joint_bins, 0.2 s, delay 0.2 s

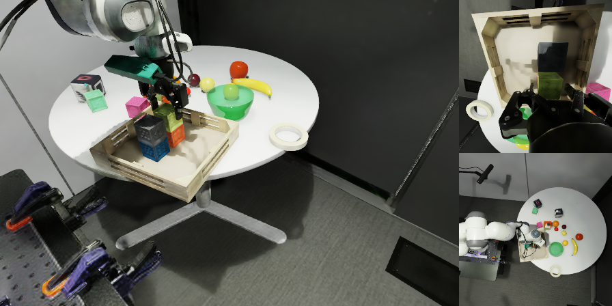R joints 3 25 6 -128 -5 153 4, 539 95 97, 0 1 -100, -19 98 1, 81. Camera 190 -440 483, 57 50 -65, 65 -76 -1

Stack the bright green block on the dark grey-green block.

127 121 129 126 130 123 127 239
